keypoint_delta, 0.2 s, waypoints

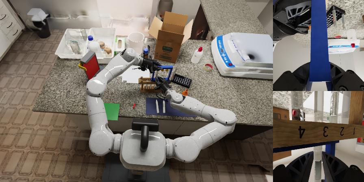R 174 903 707, -48 8 88, -88 1 -48, 15. L 193 791 711, 91 41 2, -2 -1 100, 20. Camera 1079, 1 84 54, 100 -1 0

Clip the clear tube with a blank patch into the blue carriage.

R500502500511502505490502494 L500508500498504480498503520
